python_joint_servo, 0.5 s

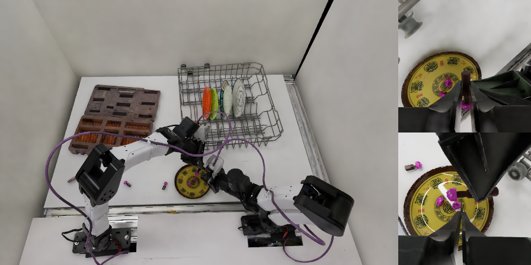R joints 50 68 3 44 1 0, 193 -80 63, 61 71 -34, 76 -65 0, 2. L joints -49 112 80 -31 20 -25, 234 -71 86, 4 -55 -83, -50 -73 46, 11. Camera -166 -9 984, 52 -7 -85, -10 -99 2
right.servo_j([0.872, 1.186, 0.055, 0.776, 0.010, 0.006])
right.gripper.move(0.002)
left.servo_j([-0.855, 1.950, 1.404, -0.540, 0.346, -0.428])
left.gripper.move(0.011)

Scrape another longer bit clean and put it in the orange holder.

right.servo_j([0.875, 1.184, 0.051, 0.710, 0.015, 0.003])
right.gripper.move(0.000)
left.servo_j([-0.852, 1.942, 1.409, -0.527, 0.343, -0.420])
left.gripper.move(0.000)
